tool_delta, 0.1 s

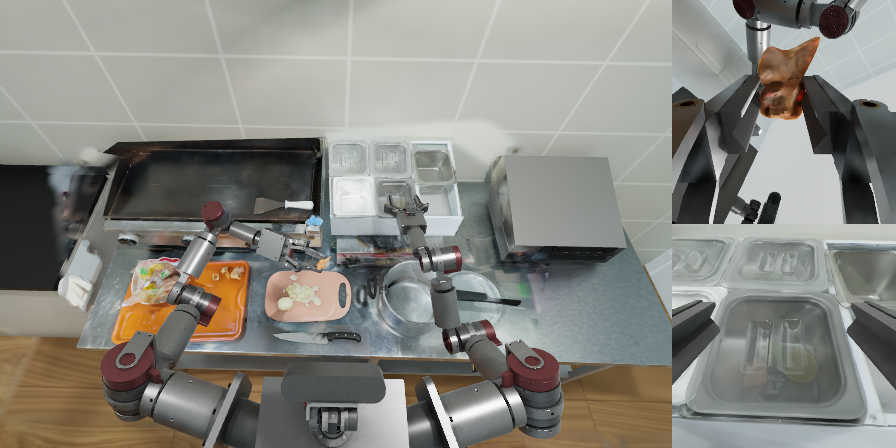R 247 1039 805, -3 34 94, 100 0 3, 80. L -42 955 491, 90 -7 -43, 30 -63 72, 28. Camera 1399, 1 83 55, 100 -1 0

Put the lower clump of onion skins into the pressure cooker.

R500500500500500500501 L469521508494488494489
